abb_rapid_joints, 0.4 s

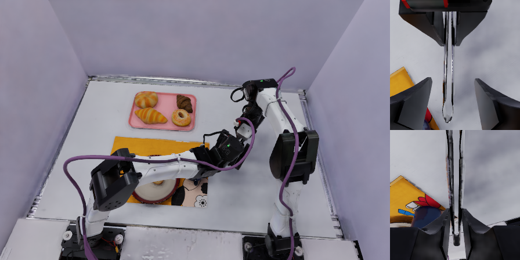R joints 12 123 113 -82 0 46, 371 -200 122, -1 0 -100, -56 -83 1, 14. L joints -64 119 89 -5 -24 -17, 311 -166 126, 71 -48 -52, -56 -83 0, 58. Camera -115 -25 879, 56 1 -83, 6 -100 3
T_ROB_R: MoveAbsJ [12.3,122.8,113.2,-81.8,-0.2,46.1], vmax, fine, tool0;
T_ROB_R: g_MoveTo 14.5;
T_ROB_L: MoveAbsJ [-63.5,119.2,89.2,-5.4,-24.0,-16.6], vmax, fine, tool0;
T_ROB_L: g_MoveTo 58.4;

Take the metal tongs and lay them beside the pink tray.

T_ROB_R: g_MoveTo 0.0;
T_ROB_L: MoveAbsJ [-62.9,119.3,90.2,-5.7,-23.9,-16.0], vmax, fine, tool0;
T_ROB_L: g_MoveTo 57.9;
